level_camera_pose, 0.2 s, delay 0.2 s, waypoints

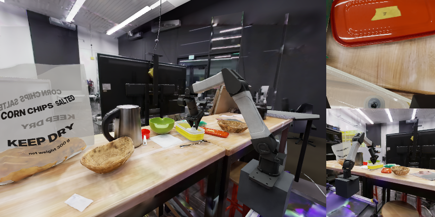R 212 258 794, 38 87 32, 68 -3 -73, 30. Camera 327, 0 17 99, 100 -3 0
R553564448538587532568497427030

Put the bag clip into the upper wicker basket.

R561547456529586542579503439000
